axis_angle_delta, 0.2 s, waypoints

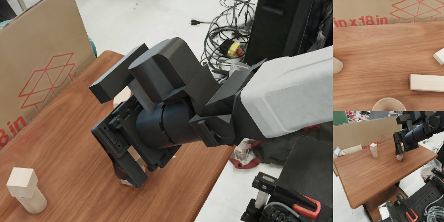R 532 -19 55, 73 -2 -68, -4 -100 0, 69. Camera 288 292 572, 36 -59 -72, -85 -52 0

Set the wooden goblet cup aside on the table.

position: 0.6 0.0 0.7; rotation: 0.17 -0.99 0.00 1.0; gripper: 5.6
